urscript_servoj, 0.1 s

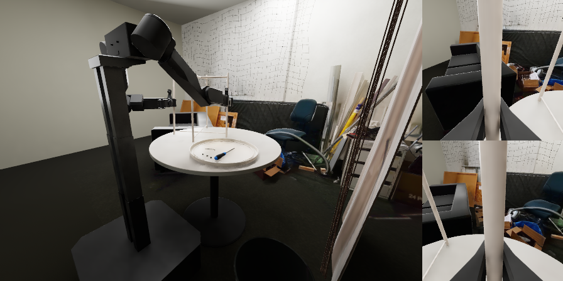R joints -52 -2 15 -29 -6 22 -7, 731 -37 294, 85 51 -7, 52 -86 1, 15. L joints 16 -34 -38 99 36 67 -5, 487 361 282, 86 51 -8, 51 -86 0, 15. Camera -384 -854 409, 71 63 -31, 67 -75 0
servoj([-0.9039, -0.0315, 0.2619, -0.5089, -0.1122, 0.3859, -0.1152]) # right
rq_move(218) # right
servoj([0.2730, -0.5923, -0.6658, 1.7198, 0.6240, 1.1712, -0.0879]) # left
rq_move(217) # left

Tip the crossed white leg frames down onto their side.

servoj([-0.9074, -0.0272, 0.2750, -0.5076, -0.1290, 0.3812, -0.1227]) # right
rq_move(255) # right
servoj([0.2830, -0.5902, -0.6664, 1.7217, 0.6211, 1.1813, -0.0886]) # left
rq_move(255) # left
